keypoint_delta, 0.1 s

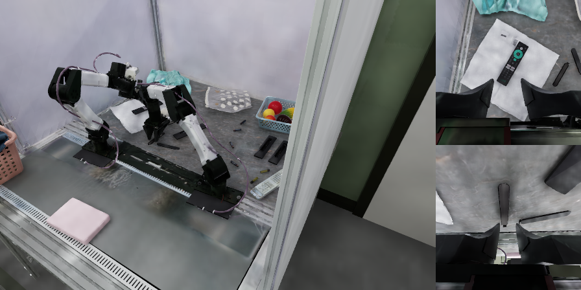R -317 876 1123, 2 100 -3, 86 -3 -52, 37. L -444 787 1363, 29 61 74, 93 0 -36, 70. Camera 902, 0 64 77, 100 0 0

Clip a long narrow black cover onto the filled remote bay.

R500507503493499509498502500 L501500500499500499499500499
